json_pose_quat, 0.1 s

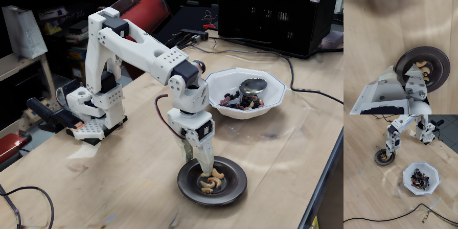R 222 -8 25, 3 1 -100, 98 -18 3, 37. Camera 464 -387 430, -49 66 -57, 83 56 -7
{"arm": {"position": [0.222, -0.008, 0.025], "rotation": [0.008, 0.767, 0.642, 0.016], "gripper": 0.037}}

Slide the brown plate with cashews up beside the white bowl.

{"arm": {"position": [0.233, -0.021, 0.046], "rotation": [0.015, 0.748, 0.663, 0.023], "gripper": 0.036}}
